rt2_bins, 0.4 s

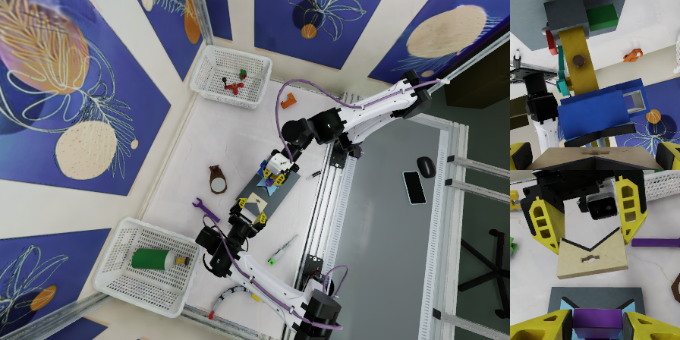R 280 -5 236, 31 82 -48, 94 -35 -1, 25. L 310 97 175, -15 -85 -51, 92 -31 24, 67. Camera 293 115 847, 8 -22 -97, -95 -31 -1

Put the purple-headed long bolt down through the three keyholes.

0 128 128 128 128 128 128 255 129 113 98 132 157 119 184
